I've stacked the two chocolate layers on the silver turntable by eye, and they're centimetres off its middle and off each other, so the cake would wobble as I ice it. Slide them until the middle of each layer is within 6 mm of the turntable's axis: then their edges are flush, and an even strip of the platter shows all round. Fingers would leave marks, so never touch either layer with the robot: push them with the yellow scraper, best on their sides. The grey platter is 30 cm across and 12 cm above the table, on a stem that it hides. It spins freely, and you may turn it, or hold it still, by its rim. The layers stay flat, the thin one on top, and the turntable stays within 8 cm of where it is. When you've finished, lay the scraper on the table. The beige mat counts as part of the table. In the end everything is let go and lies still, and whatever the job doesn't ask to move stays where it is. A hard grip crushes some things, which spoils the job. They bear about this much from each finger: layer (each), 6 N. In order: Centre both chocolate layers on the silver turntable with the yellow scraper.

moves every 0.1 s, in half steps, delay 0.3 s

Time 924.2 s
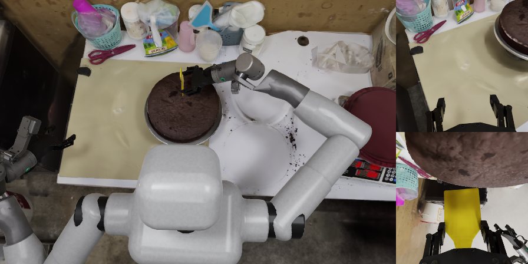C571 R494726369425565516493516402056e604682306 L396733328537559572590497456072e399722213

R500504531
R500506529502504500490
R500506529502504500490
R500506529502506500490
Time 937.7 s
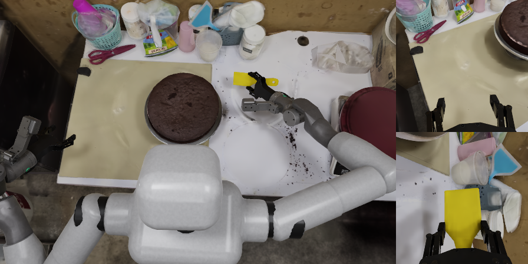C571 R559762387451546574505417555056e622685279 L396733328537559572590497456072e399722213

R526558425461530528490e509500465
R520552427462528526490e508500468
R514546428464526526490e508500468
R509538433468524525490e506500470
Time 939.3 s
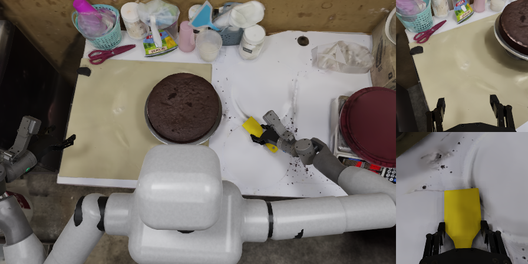C571 R569790345455572553575498566056e626685260 L396733328537559572590497456072e399722213

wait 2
R498506500
R498512500
R502512500500500500517
R504508497498500500517
R504504499498500500515
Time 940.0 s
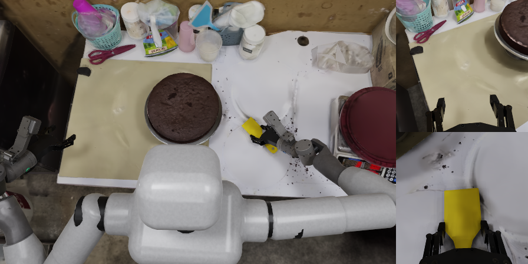C571 R568790345454571553575499566056e626685260 L396733328537559572590497456072e399722213

Re500510490
R502490500e502506479
R503482495
R501472496
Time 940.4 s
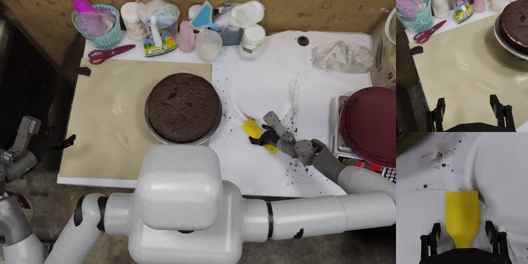C571 R568791345453571553575500566072e626685261 L396733328537559572590497456072e399722213

R505468497
R509470496
R508470498
R506468501
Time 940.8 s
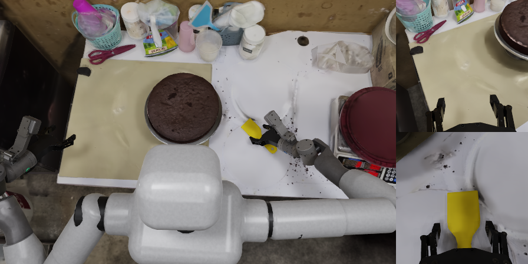C571 R569787343453572552575501566072e627685255 L396733328537559572590497456072e399722213

R506466501
R506474501
R502486502
R502494502
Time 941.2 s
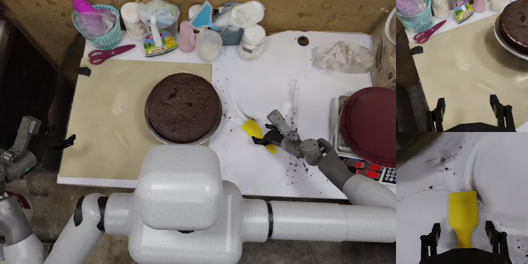C571 R570782342453571552575501566072e627684251 L396733328537559572590497456072e399722213

R503496504
R503496504
R503498504
R503498504
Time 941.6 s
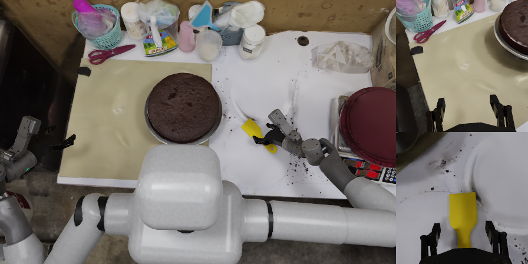C571 R570780342453571552575501566072e627684248 L396733328537559572590497456072e399722213

hold
hold
hold
hold
hold
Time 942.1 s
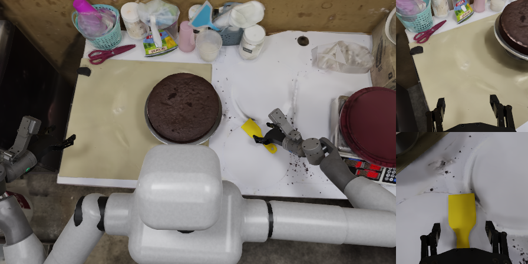C571 R570780342453571553575500566072e627684248 L396733328537559572590497456072e399722213

hold
hold
hold
hold
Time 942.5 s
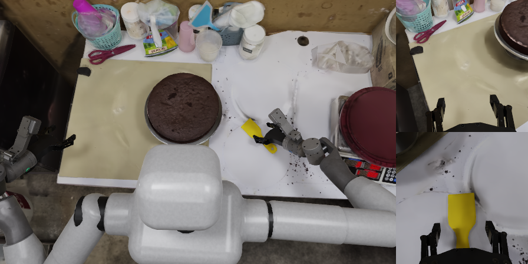C571 R570780342454571553575500566072e627684248 L396733328537559572590497456072e399722213

hold
hold
hold
hold
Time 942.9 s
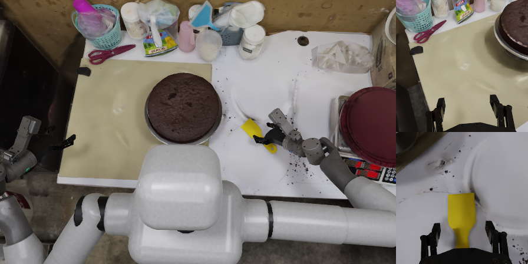C571 R570780342454571553575500566072e627684248 L396733328537559572590497456072e399722213

done
